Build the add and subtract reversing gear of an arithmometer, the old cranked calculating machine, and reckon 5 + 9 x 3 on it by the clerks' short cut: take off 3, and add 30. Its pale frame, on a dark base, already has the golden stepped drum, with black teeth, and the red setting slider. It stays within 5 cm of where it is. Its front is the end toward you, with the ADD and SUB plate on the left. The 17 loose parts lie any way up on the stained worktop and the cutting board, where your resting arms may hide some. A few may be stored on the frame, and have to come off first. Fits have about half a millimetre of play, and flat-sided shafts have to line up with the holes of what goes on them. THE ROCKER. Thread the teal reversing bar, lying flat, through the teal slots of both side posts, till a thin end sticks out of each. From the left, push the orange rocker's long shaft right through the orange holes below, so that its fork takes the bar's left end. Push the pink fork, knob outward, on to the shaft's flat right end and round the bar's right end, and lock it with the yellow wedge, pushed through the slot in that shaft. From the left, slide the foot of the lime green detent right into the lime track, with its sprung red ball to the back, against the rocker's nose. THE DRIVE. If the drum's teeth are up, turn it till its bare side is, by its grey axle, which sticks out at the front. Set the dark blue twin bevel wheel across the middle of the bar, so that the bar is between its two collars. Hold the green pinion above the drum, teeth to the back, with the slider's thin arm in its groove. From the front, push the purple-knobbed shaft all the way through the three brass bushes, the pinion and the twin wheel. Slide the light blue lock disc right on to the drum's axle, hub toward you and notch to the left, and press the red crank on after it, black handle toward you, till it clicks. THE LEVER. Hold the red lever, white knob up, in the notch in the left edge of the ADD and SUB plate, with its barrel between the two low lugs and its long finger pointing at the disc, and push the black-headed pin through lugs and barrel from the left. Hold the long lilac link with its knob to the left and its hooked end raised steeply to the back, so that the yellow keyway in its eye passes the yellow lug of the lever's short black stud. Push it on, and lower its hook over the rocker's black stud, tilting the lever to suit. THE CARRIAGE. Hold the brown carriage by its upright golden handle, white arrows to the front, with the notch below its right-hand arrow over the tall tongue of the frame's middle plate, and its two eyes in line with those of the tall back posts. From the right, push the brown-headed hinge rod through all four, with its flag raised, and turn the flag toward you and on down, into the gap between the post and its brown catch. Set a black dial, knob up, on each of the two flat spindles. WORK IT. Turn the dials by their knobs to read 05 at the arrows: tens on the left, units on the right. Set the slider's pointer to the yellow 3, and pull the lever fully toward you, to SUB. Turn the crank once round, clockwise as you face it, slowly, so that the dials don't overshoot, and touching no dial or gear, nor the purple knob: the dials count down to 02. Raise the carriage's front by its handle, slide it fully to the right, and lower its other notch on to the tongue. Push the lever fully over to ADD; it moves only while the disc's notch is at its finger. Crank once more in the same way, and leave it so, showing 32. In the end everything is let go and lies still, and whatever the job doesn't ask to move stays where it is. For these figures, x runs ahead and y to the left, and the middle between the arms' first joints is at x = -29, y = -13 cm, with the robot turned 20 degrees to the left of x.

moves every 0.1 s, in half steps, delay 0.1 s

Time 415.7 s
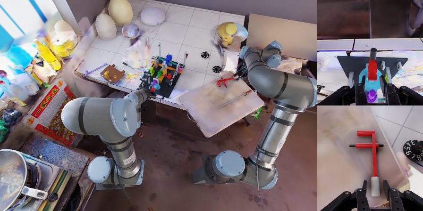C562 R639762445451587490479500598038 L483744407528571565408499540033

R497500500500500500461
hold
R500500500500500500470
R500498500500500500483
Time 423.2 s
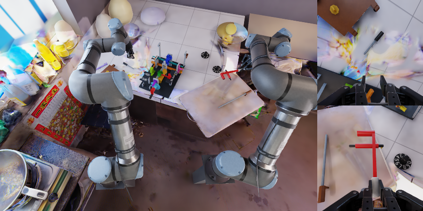C562 R639740445451586489478500598017 L448733476516597518497483598034

L408584568478570507500
L411584555479566503500
L417580542480562501500
L424576531483556498500
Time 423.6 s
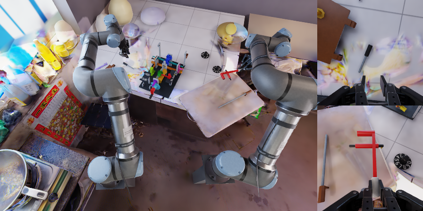C562 R639740445451586489478500598017 L437742485516599504526492596034

L433570521484550497500
L441564515486544495500
L452556509488538495500
L462546504490530496500
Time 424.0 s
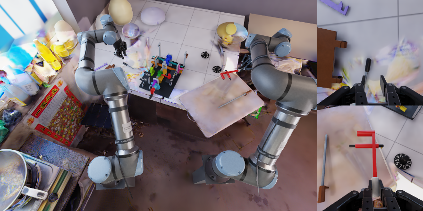C562 R639740445451586489478500598017 L428749488517598494546498589034

L473536500493522496500
L483526501496514499500
L490518499497508500500
L494512500
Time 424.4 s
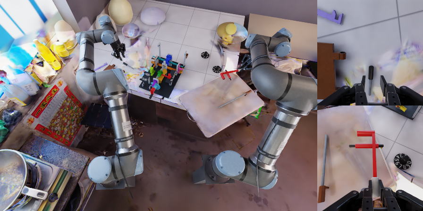C562 R639740445451586489478500598017 L425753489517598489555499583034

L497510500
L500508500
L500508500
L501506499
